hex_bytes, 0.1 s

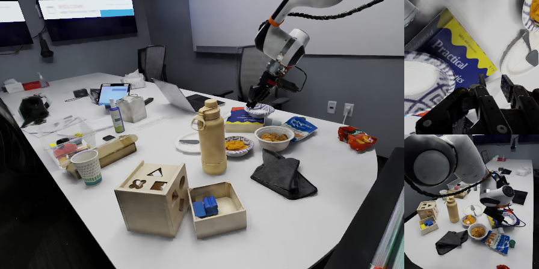R 188 348 1001, -55 83 12, -70 -38 -61, 28. Camera 484, -4 43 90, 99 10 0

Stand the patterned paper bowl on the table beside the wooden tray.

7DD7197617CE78C951AC6
